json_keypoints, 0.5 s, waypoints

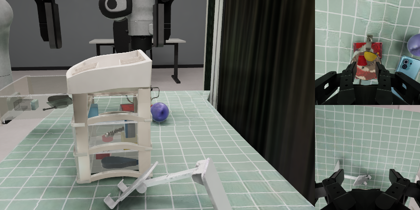R 463 -421 293, 0 0 -100, -99 -10 0, 85. L 494 297 110, 0 -1 -100, 13 -99 1, 36. Camera 493 -677 308, 6 96 -29, 100 -6 0
{"right": {"points": [463.2, -421.0, 412.6, 515.6, -415.5, 292.7, 411.2, -426.0, 292.6]}, "left": {"points": [493.5, 297.7, 230.3, 497.6, 269.0, 110.5, 490.3, 324.9, 110.2]}}

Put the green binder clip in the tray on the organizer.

{"right": {"points": [463.6, -420.7, 412.3, 515.8, -415.1, 292.4, 411.6, -425.7, 292.2]}, "left": {"points": [412.5, 223.5, 293.6, 433.5, 193.7, 175.0, 424.9, 256.5, 174.6]}}
